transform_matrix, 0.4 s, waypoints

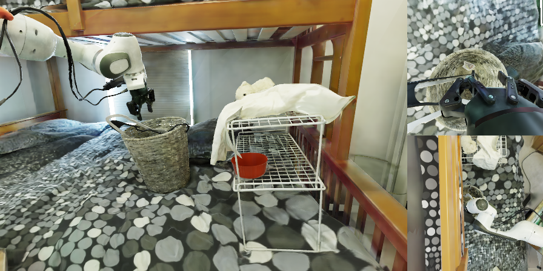R 642 502 300, 27 31 -91, 88 30 36, 65. Camera 231 -491 504, 57 77 -28, 80 -60 -2
matrix: -0.384 0.883 0.271 0.642 0.903 0.299 0.307 0.502 0.190 0.363 -0.912 0.300; gripper: 0.065

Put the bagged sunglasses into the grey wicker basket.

matrix: -0.480 0.787 0.387 0.615 0.876 0.415 0.244 0.489 0.032 0.456 -0.889 0.351; gripper: 0.066
